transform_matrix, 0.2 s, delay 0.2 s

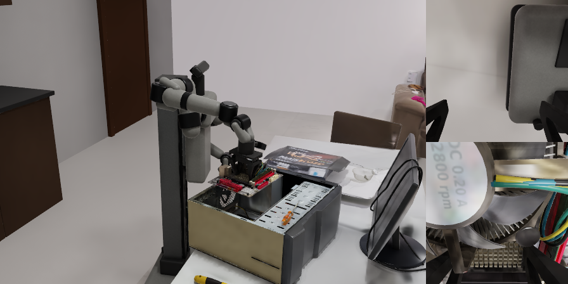R 310 -505 233, -3 0 -100, 90 -43 -3, 53. L 119 298 -279, 1 0 -100, 0 -100 0, 89. Base. Camera 474 -1925 879, -18 92 -34, 98 19 0
right matrix: 0.432 0.901 -0.034 0.310 0.902 -0.432 0.000 -0.505 -0.014 -0.031 -0.999 0.233; gripper: 0.053
left matrix: 1.000 -0.002 0.008 0.119 -0.002 -1.000 -0.001 0.298 0.008 0.001 -1.000 -0.279; gripper: 0.089
base: 0.000 0.000 0.000

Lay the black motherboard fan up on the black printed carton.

right matrix: 0.438 0.899 -0.029 0.333 0.899 -0.438 -0.004 -0.455 -0.017 -0.024 -1.000 0.253; gripper: 0.012
left matrix: 1.000 -0.001 0.009 0.119 -0.001 -1.000 -0.001 0.298 0.009 0.001 -1.000 -0.279
